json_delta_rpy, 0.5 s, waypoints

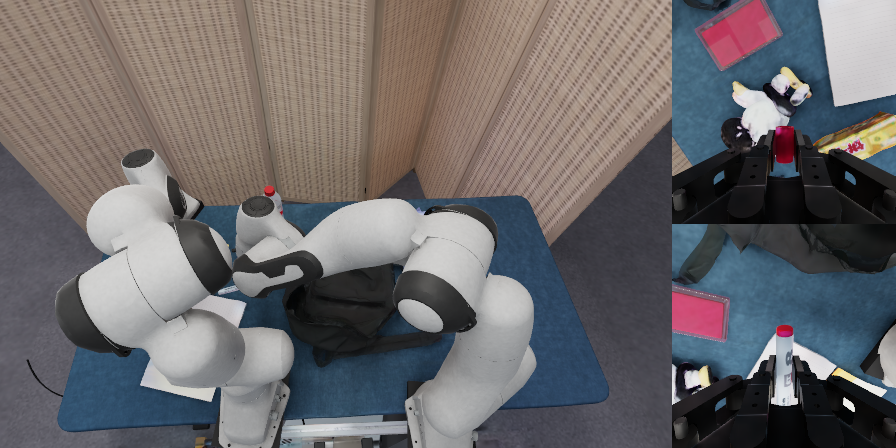R 250 291 165, -10 19 -98, -92 -39 2, 14. L 360 501 196, 1 0 -100, -95 32 -1, 16. Camera -185 29 1160, 54 4 -84, 9 -100 1

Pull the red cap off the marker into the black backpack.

{"right": {"position": {"x": -24.5, "y": 65.7, "z": -22.3}, "rotation": {"roll": 0.7, "pitch": -0.9, "yaw": 0.8}, "grip": 0.00}, "left": {"position": {"x": -3.9, "y": 9.5, "z": 0.9}, "rotation": {"roll": 0.1, "pitch": 0.6, "yaw": -1.8}, "grip": 0.00}}
